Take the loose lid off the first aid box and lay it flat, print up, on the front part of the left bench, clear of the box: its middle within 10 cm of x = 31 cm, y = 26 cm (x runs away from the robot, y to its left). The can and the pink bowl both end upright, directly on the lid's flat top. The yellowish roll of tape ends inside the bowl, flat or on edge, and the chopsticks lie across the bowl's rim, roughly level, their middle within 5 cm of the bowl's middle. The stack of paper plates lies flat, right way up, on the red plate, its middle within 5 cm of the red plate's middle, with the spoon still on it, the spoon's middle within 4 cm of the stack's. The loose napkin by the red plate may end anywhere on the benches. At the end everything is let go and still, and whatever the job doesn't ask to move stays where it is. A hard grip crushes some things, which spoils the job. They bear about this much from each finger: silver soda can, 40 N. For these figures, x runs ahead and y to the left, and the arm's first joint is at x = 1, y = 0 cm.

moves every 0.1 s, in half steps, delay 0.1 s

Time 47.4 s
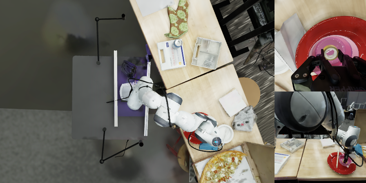C588 R646995171500600500400500507045e559872227

R497498501500498500514
R497496501500498500510
R497496501500498500510
R497496501
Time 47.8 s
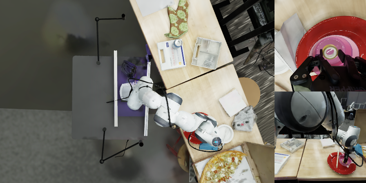C588 R647995171500600500400500507053e559872227

R497498501
R497498501
R497498501
R497498501
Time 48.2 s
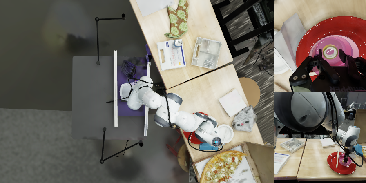C588 R647995171500600500400500507055e559872227

R497498501
R497498501
R497498501
R497498501
R497498501
R497498501
R497498501
R497480501501500498500
R497464501501500494500
R495434502499500487500
R488414503500500480500
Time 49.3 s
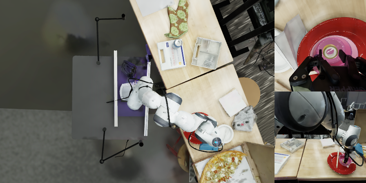C588 R647993171502600500400502506055e557871228

R450418509500500476483
R414432513497500471483
R397468516497500471487
R392498519497500472500
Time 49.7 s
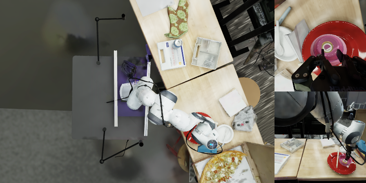C588 R643981170513599501401513506040e548866231

R422530519497500481500
R453550517496502489500
R482550512495502496500
R498544506
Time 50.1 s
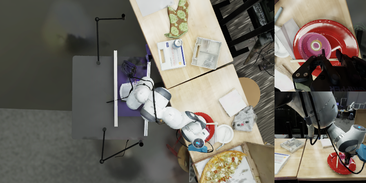C588 R632984172522598500403522506039e539862235

R506530502
R507520499
R508514497
R508510497
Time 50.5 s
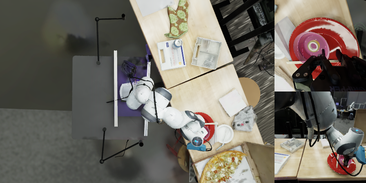C588 R631987173522598500403522506039e540862235

R508510497
R506510501
R504508502
R502504501
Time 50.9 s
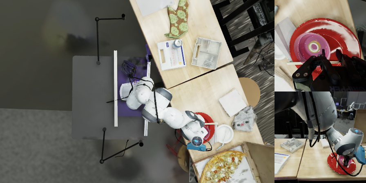C588 R632988172523597499403523506039e540862235

hold
hold
hold
hold
R498498499500500500461
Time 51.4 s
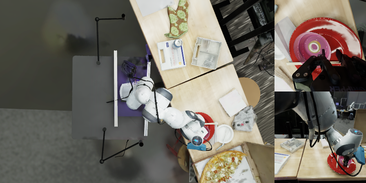C588 R632989173523597499403523506039e541863234

R498498499500500500461
R500498500500500500465
R500498500500500500474
R500498500500500500483
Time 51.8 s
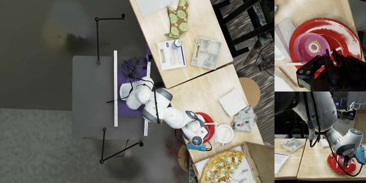C588 R632989172523597498403523506013e541863234

R500498500500500500492
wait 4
R498482499
R498464499
R497440501
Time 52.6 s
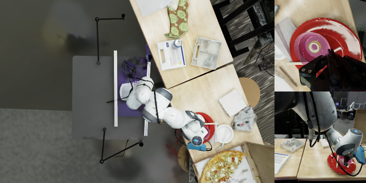C588 R632988172523597498403523506004e540862235

R498420504
R496420505
R494428504
R492454503
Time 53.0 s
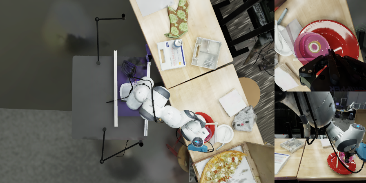C588 R633979172525597498403525506004e537861237

R492474503
R492490503502502505497
R493494501502502505497
R493496501502502505497
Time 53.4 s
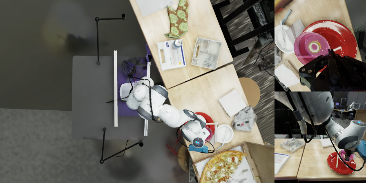C588 R633975172526597498403526506004e534860239

R493496501502502505497
R496494500
R498494499
R499494497
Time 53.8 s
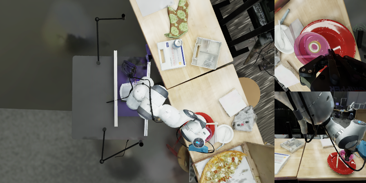C588 R632975173524597499403524506004e534860239

hold
hold
hold
hold
